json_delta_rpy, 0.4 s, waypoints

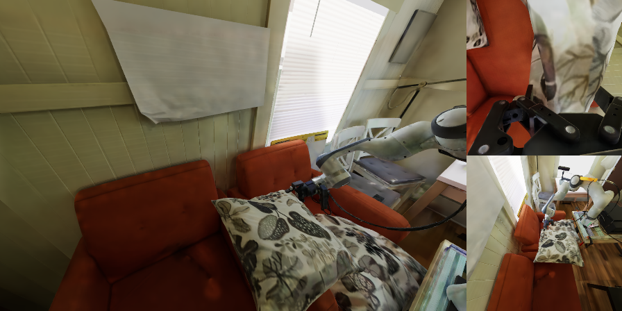R 588 109 -56, 22 94 -26, 21 21 95, 87. Camera 256 663 548, 73 -45 -52, -50 -86 3

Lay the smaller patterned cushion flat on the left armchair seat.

{"arm": {"position": {"x": -2.2, "y": -0.7, "z": 0.9}, "rotation": {"roll": -0.2, "pitch": 0.3, "yaw": 0.1}, "grip": 1.00}}
